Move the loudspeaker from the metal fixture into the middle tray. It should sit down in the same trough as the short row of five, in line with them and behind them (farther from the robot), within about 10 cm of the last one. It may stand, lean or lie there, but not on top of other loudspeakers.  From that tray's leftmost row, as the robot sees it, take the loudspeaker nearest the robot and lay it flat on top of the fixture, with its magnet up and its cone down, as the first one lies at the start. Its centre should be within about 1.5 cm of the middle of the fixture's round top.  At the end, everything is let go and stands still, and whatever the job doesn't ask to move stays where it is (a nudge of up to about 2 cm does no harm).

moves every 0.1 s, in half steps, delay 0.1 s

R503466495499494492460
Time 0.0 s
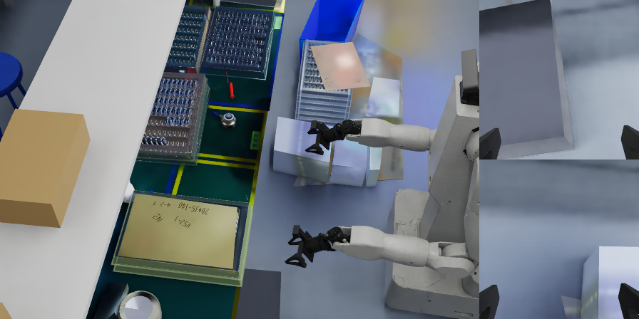C551 R573999720425562523518486597089e720999683 L543999578421560509521513597089e694999556 E500524

R510434498499490484460 L501504496
R506394497501484484460 L501504496
R510386508504482489478 L502504498
R502420512504490489494
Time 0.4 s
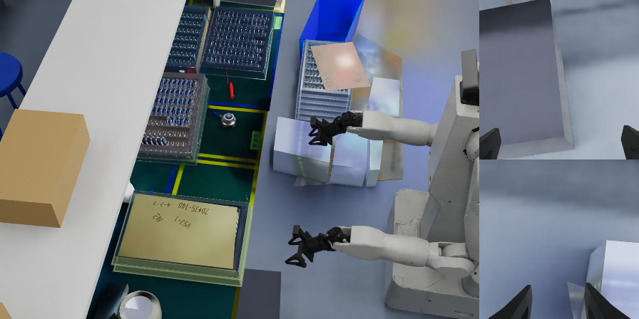C551 R574999716429569515508488599036e719999690 L543999578421560509521513597089e694999556 E500524

R511420504502490479500e472342851
R517400495502484465500e436284888
R525360491502478457500e400224909
R533326492505474448500e371166917
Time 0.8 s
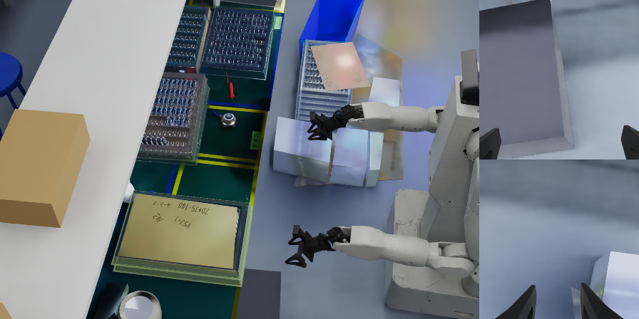C551 R572999712428569509503490599033e717999710 L543999578421560509521513597089e694999556 E500524

R547348503506478446500e382172882
R564336502506476436500e368130871
R577364522510482435500e386140835
R587388543513486437500e405156799
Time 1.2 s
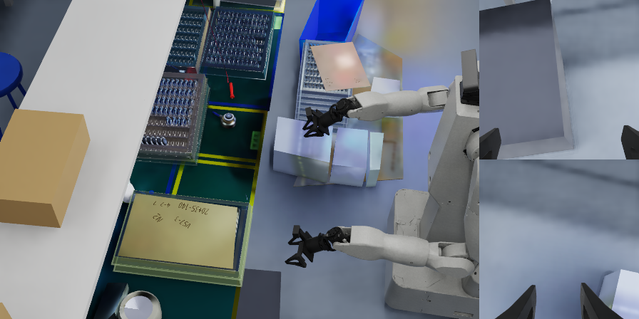C551 R566999704428569500493492599033e708992730 L543999578421560509521513597089e694999556 E500524

R593410564513494441500e425174764
R598432579516500444500e446194732
R600406575515496438500e439190709
R595416584514500444500e453214682
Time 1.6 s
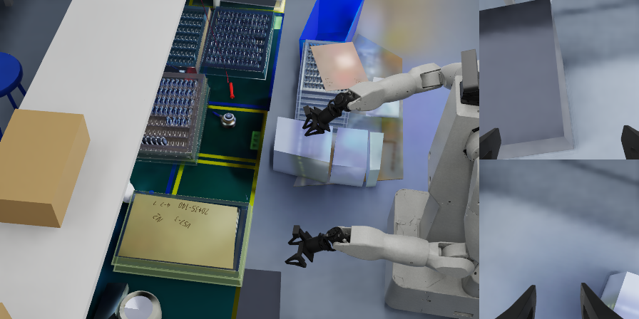C551 R566999698433574495484492598033e698977747 L543999578421560509521513597089e694999556 E500524

R590426587513504449500e464236657
R587396573512498445500e450206648
R581406574511500449500e459228628
R578372559510496445500e441182621
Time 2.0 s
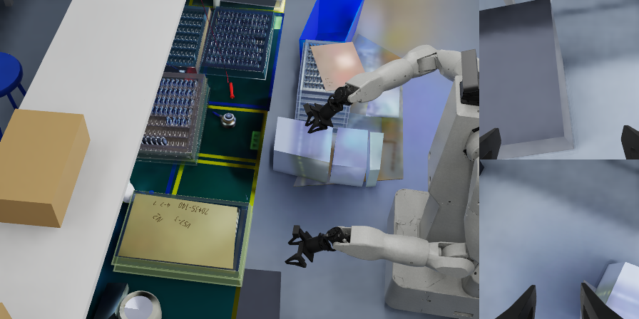C551 R568995697440580493479492597033e692962758 L543999578421560509521513597089e694999556 E500524

R574382559509498450500e451198607
R571392564510500453500e461214597
R573360551508494448500e445166588
R570368556509498450500e456188579
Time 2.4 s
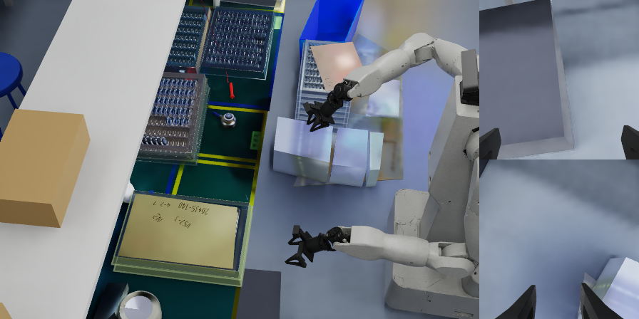C551 R569990695446584492474492596033e686951763 L543999578421560509521513597089e694999556 E500524

R566376561508500454500e467208571
R565384567508502456500e476228566
R564394571507506460500e487248559
R562360558508500454500e468176549
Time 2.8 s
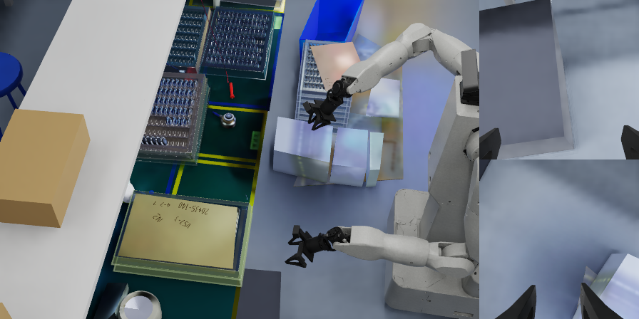C551 R571986693451586491470493595033e682941766 L543999578421560509521513597089e694999556 E500524

R560366558506500456500e476196543
R556374559505502460500e481216538
R554382561505504462500e490236534
R553350543503504463500e484218525
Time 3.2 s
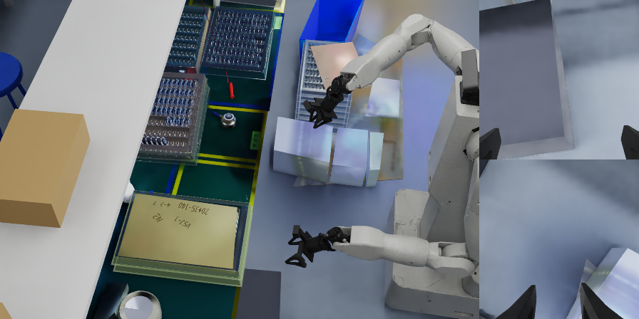C551 R572982692455589491467493594033e678930768 L543999578421560509521513597089e694999556 E500524

R549396568504508469500e503268528
R545366546502506469500e493248520 L500494498
R541382547502506469500e495266515 L500492500
R537398548502502469500e494282511 L500496502
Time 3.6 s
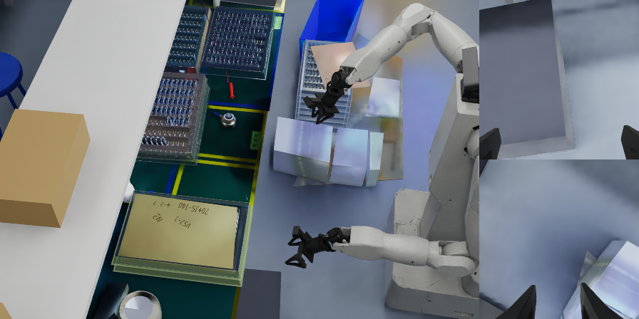C551 R574976692461592491465495593033e676917769 L543999577421560508521514597089e694999556 E500524

R533378522499504474500e489286504 L503498504
R526402522500502476500e488314500 L501496506
R522424520500502480500e486344499
R514448522503500481500e485372497
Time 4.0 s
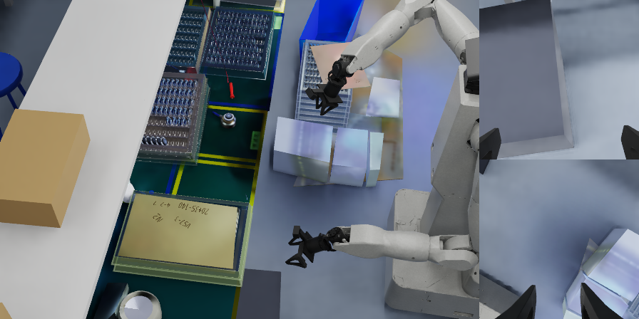C551 R578964693468594490464498593033e674897770 L544999577421561509521513597089e694996557 E500524

R507466517503496483500e485402495
R498434490502496489500
R495398462 L500504500
R498378445 L502504500
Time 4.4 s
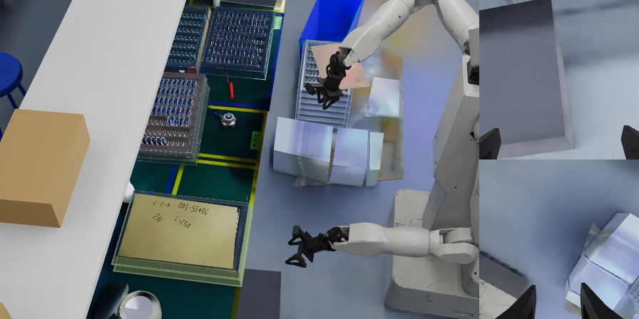C551 R579957694477597491465500594033e671880768 L543999577421561508521513597089e692987558 E500524

R495378442
R497394450
R497408454 L500510500
R499446474 L500514500
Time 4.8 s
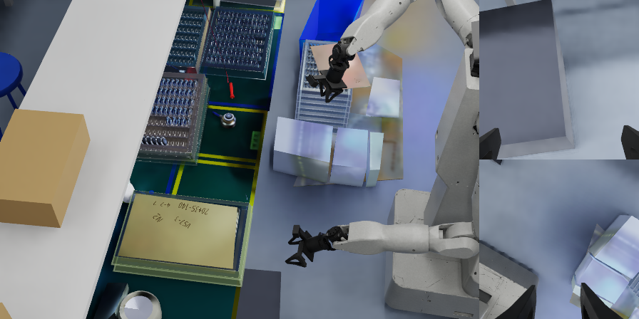C551 R579937683477597491464501593033e665866765 L543999577421560508520513597089e691980559 E500524

R500474490 L502508500
R502492502
R503498504
R503498504
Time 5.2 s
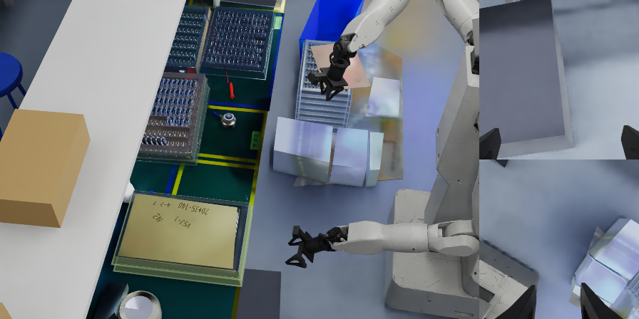C551 R578932680477597490462500593033e663861764 L543999577421561508521513597089e691977559 E500524

R503498504
R503498504
hold
hold
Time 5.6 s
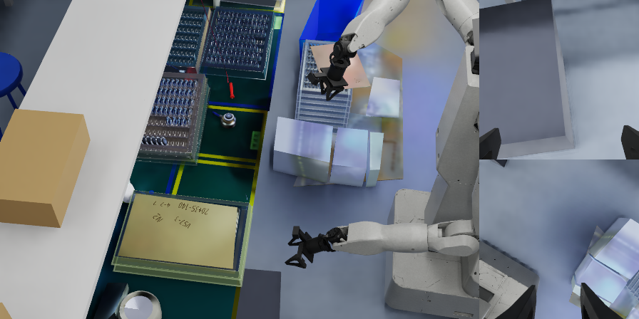C551 R579933681477597491462500593033e663862764 L543999577421561508521513597089e690977559 E500524

hold
L500496500
L500496502
L500496500
B505502501
L500496500 B509503501
B514504501
R498496500 B517506500
R498496500 B519506500
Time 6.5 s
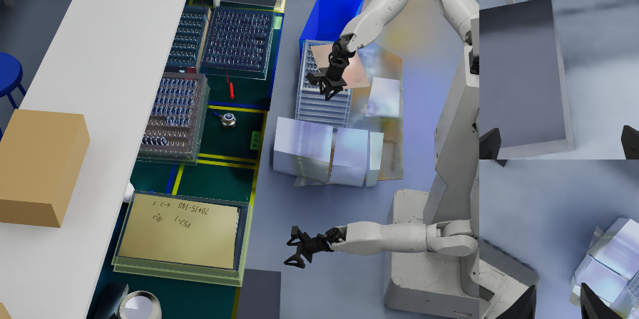C551 R577933681478597491462500593033e662862764 L541999577421561508521513597089e689977559 E500524

R500496498 B519507500
B519507500
R498496498 B519507500
R498496500 B519507500
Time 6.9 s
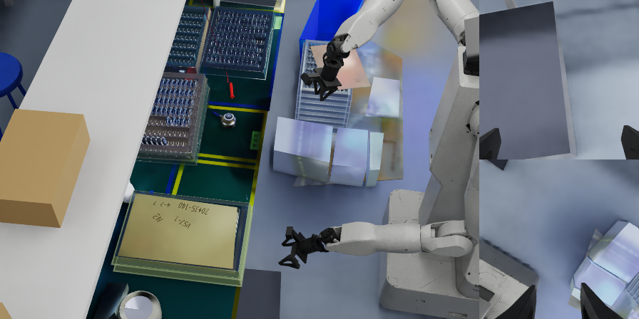C551 R572933680478597491462500593033e657862764 L536999577421561508521513597089e684977559 E500524

B520507500
B520507500
B520507500
B519507500
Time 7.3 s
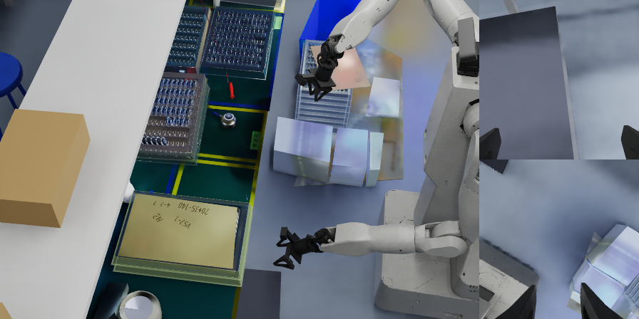C551 R567933680478597491462500593033e652862763 L531999576421561508521513597089e679977558 E500524

B519507500
B519507500
R500496498 B519506500
B519506500
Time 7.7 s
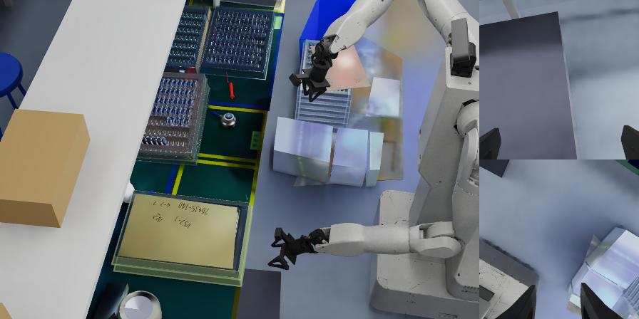C551 R562933679478597491462500593033e647862763 L526999576421561508521513597089e673977558 E500524

B519506500
B519507500
B519507500
B519507500
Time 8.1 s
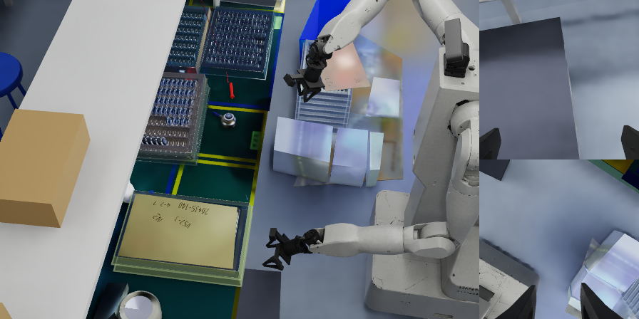C551 R557933679478597491462500593033e642862762 L521999575421561508521513597089e668977557 E500524

B520507500
B520507500
B520507500
B519507500
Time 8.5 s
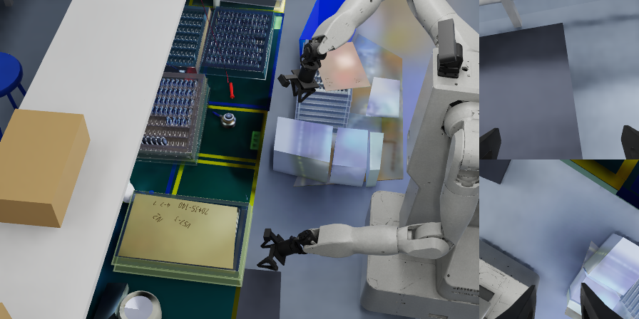C551 R552933678478597491462500593033e636862762 L516999575421561508521513597089e663977557 E500524

B519507500
B519507500
B519507500
B519507500
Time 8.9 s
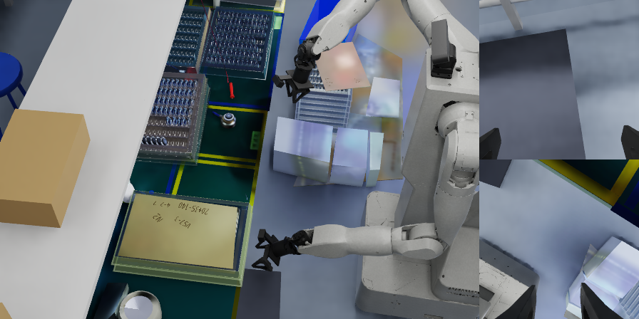C551 R547933678478597491462500593033e631862761 L511999574421561508521513597089e658977556 E500524

B519507500
B519506500
B519506500
B519506500
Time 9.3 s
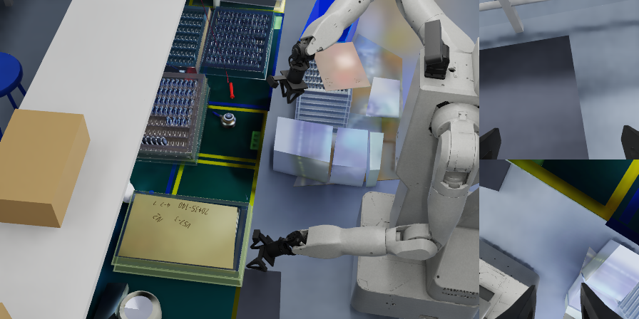C551 R542933677478597491462500593033e626862761 L506999574421561508521513597089e653977556 E500524

R500496500 B519507500
B519507500
B520507500
B520507501
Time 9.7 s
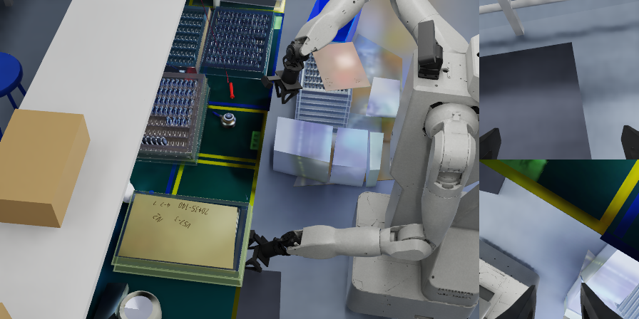C551 R537933677478597491462500593033e621862760 L501999573421561508521513597089e648977555 E500524

B520507500
B519507500
B519507500
B519507500
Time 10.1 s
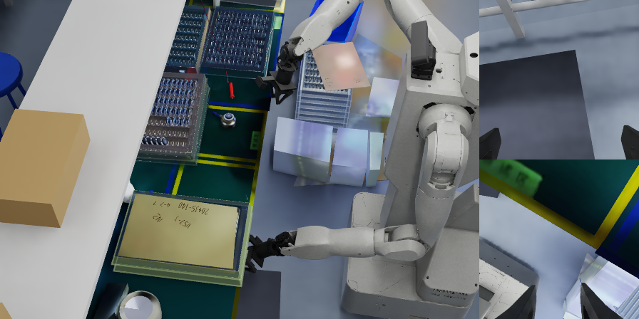C551 R531933676478597491462500593033e616862760 L496999573421561508520513597089e643977555 E500524

B519507500
B519507500
B519507500
B519507500
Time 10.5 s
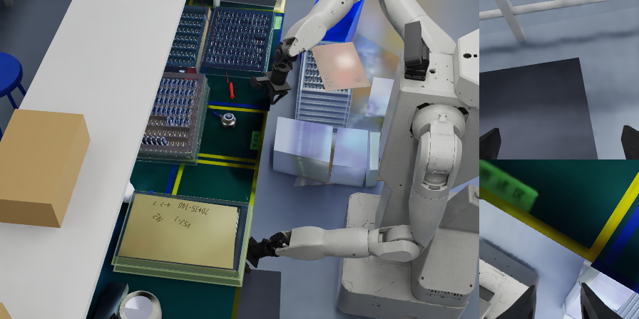C551 R526933676478597491462500593033e611862759 L491999572421561508520513597089e638977554 E500524

B519506500
B519506500
B520506500
B520507500
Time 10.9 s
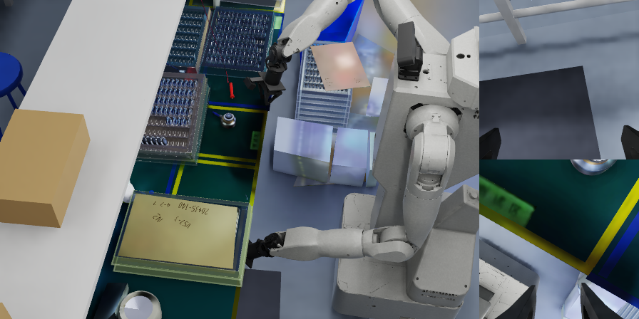C551 R521933676478597491462500593033e606862759 L486999572421561508520513597089e633977554 E500524

B520507500
B519507500
B519507500
B519507500
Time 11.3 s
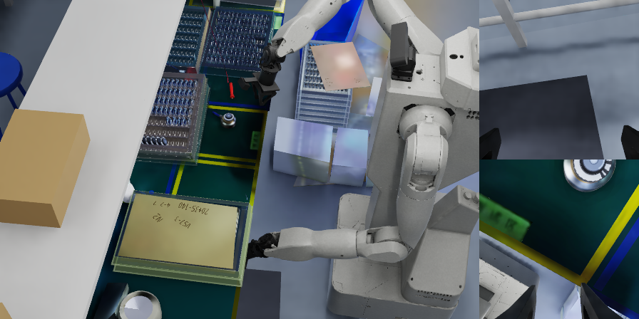C551 R516933675478597491462500593033e601862758 L481999571421561508520513597089e628977553 E500524

B519507500
B519507500
B519507500
B519507500
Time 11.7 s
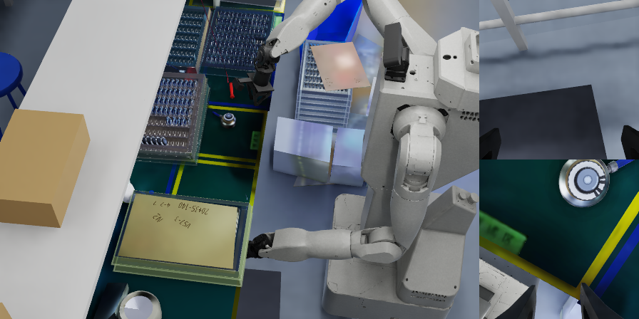C551 R511933675478597491462500593033e596862758 L476999571421561508520513597089e623977553 E500524

B519507500
B519507500
B519507500
B520506500
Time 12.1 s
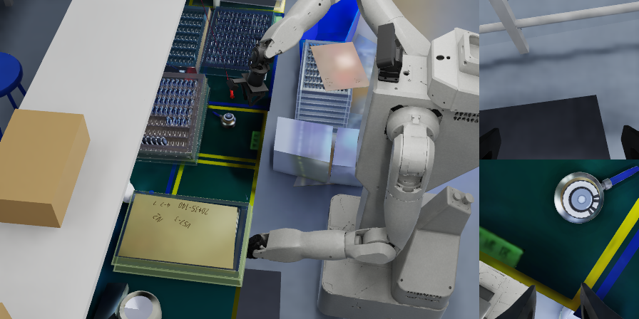C551 R506933674478597491462500593033e591862757 L471999570421561508520513597089e618977552 E500524

B520506500
B520506500
B519507500
B519507500
